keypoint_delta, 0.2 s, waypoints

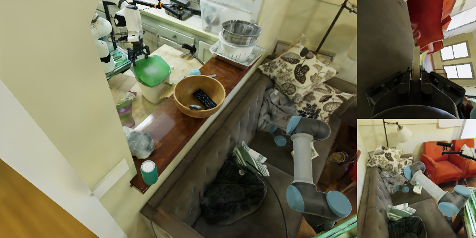R 999 1547 959, 86 36 -35, 20 -89 -41, 19. Camera 1726, 0 78 63, 100 0 0

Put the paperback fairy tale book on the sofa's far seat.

R500523501504483492496517507
